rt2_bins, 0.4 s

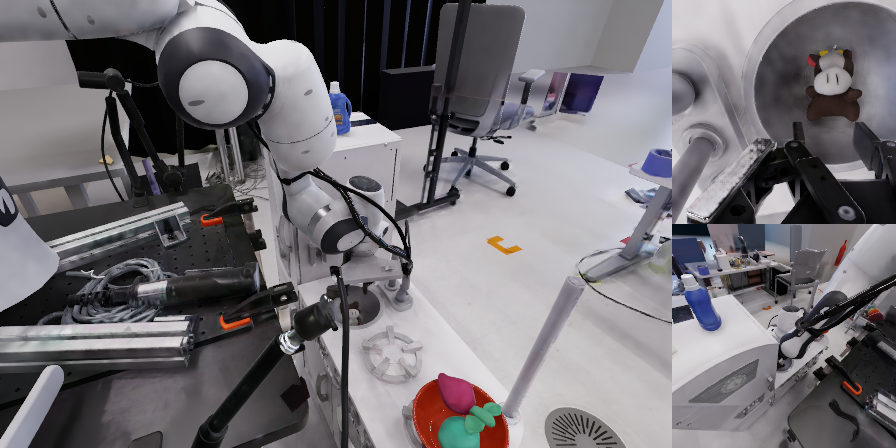R 589 148 28, 3 12 -99, -98 18 -1, 44. Camera 301 -487 701, 29 78 -55, 94 -34 0

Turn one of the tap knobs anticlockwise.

0 158 152 156 137 93 150 236
